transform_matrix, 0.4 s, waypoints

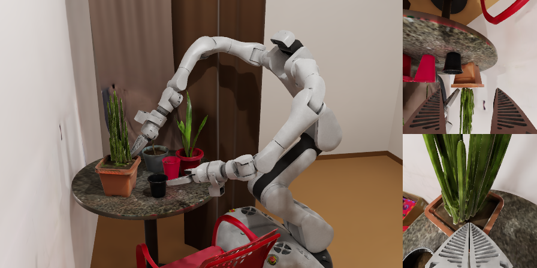R 749 -84 172, 63 8 -78, 13 -99 0, 0. L 616 220 171, 55 -75 -36, 80 59 0, 111. Camera 1030 1619 895, -33 -88 -34, -94 35 0
right matrix: 0.769 0.130 0.626 0.749 0.102 -0.992 0.079 -0.084 0.631 0.003 -0.776 0.172; gripper: 0.000
left matrix: -0.215 0.804 0.554 0.616 0.290 0.594 -0.750 0.220 -0.933 -0.001 -0.361 0.171; gripper: 0.111

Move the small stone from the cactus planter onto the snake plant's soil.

right matrix: 0.768 0.131 0.627 0.752 0.102 -0.991 0.083 -0.083 0.632 0.001 -0.775 0.159
left matrix: -0.216 0.804 0.553 0.616 0.291 0.594 -0.750 0.220 -0.932 -0.002 -0.362 0.171; gripper: 0.112
